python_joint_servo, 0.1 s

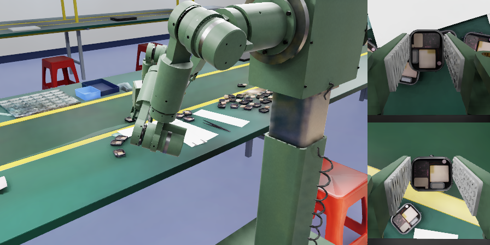R joints 157 -105 26 50 33 -73 -141, 637 -59 91, 49 18 -86, 35 -94 0, 43. L joints -108 -86 136 -113 -5 99 -28, 502 237 47, 40 -16 -90, -35 -94 1, 35. Camera -527 918 584, 70 -60 -39, -65 -76 0
right.servo_j([2.735, -1.837, 0.460, 0.873, 0.570, -1.280, -2.467])
right.gripper.move(0.043)
left.servo_j([-1.881, -1.500, 2.379, -1.970, -0.082, 1.732, -0.496])
left.gripper.move(0.035)

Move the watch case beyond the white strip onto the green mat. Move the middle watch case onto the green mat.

right.gripper.move(0.033)
left.servo_j([-1.739, -1.439, 2.357, -2.156, -0.007, 1.789, -0.507])
left.gripper.move(0.024)
